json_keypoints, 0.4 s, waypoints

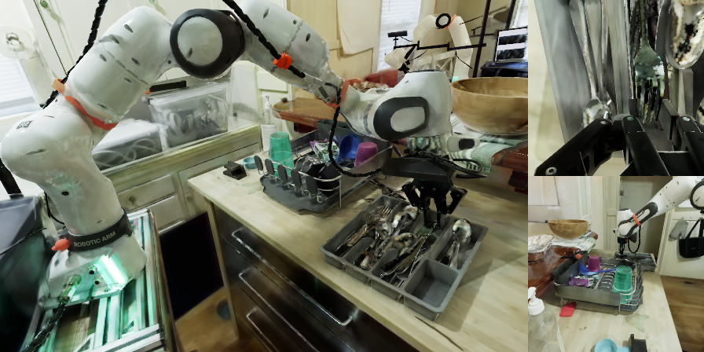R 729 -260 57, 5 -19 -98, -26 95 -20, 22. Camera 172 -647 495, 30 84 -44, 92 -38 -10
{"arm": {"points": [722.3, -236.5, 174.9, 734.3, -279.7, 61.5, 723.3, -239.5, 53.0]}}

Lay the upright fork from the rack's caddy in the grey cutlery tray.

{"arm": {"points": [719.7, -236.2, 174.1, 729.3, -268.8, 58.6, 724.1, -249.7, 54.5]}}
